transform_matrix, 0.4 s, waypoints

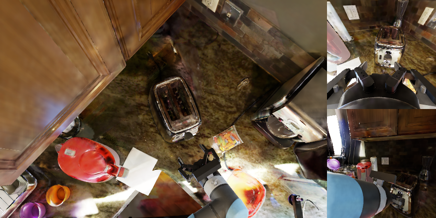R 448 -119 178, 70 38 -61, 48 -88 0, 85. Camera 390 -14 1249, 21 -1 -98, -5 -100 0
matrix: 0.539 0.475 0.695 0.448 0.290 -0.880 0.377 -0.119 0.791 -0.002 -0.612 0.178; gripper: 0.085

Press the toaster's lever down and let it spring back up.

done
